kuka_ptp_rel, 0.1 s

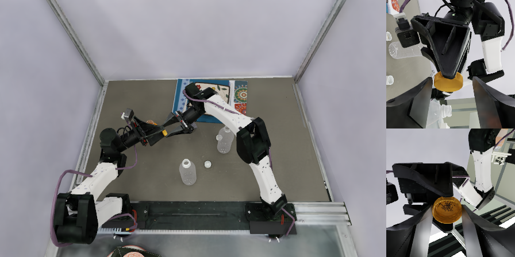R joints 38 129 118 -64 -66 97, 271 115 231, -48 79 -39, -82 -56 -13, 39. L joints -3 63 23 43 53 -84, 267 135 241, 56 -83 2, -12 -6 99, 57. Camera -141 -25 964, 50 4 -87, 1 -100 -4

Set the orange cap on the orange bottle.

R: GRIP(33.1)
L: PTP_REL {A1 -0.02, A2 -0.60, A3 0.12, A4 -1.78, A5 0.02, A6 0.75}
L: GRIP(44.5)
